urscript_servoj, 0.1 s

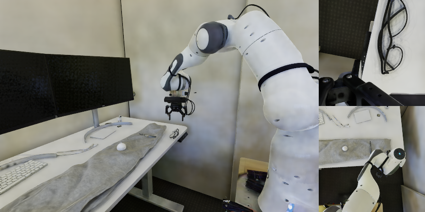R joints -28 36 -12 -95 10 130 34, 534 -428 106, 0 1 -100, 98 21 1, 85. Camera 132 516 447, 48 -85 -23, -87 -48 -3
servoj([-0.4959, 0.6244, -0.2124, -1.6570, 0.1754, 2.2703, 0.5962])
rq_move(10)

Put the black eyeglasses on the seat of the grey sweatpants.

servoj([-0.5048, 0.7348, -0.2138, -1.5584, 0.1809, 2.2724, 0.6303])
rq_move(11)
